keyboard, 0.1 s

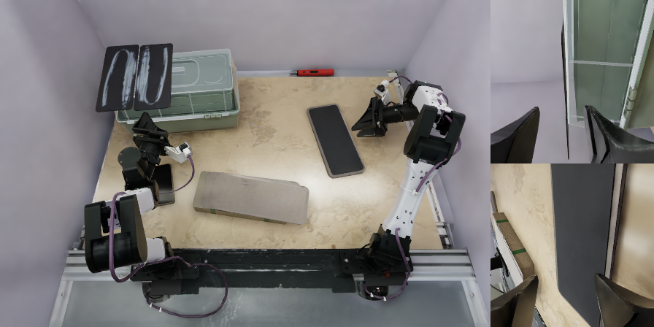R 361 898 615, -83 51 20, 54 83 11, 59. L -307 753 554, 18 1 98, -1 100 -1, 47. Camera 966, -2 88 48, 100 3 0

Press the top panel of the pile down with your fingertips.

R> d4 r6 q1 l3
